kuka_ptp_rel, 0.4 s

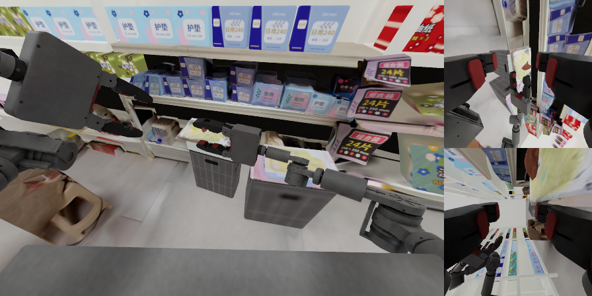R joints 150 -78 5 58 11 23 -37, 704 124 602, 39 92 -4, -6 -2 -100, 106. L joints -166 -79 109 -123 -55 135 -131, 616 313 752, 64 -27 -72, 64 -32 70, 106. Torso joints 113. Base. Camera 133 3 1046, 73 2 -68, 2 -100 0

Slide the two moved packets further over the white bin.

R: PTP_REL {A1 2.91, A2 6.21, A3 1.16, A4 15.95, A5 -1.65, A6 -10.41, A7 4.02}
R: GRIP(106.0)
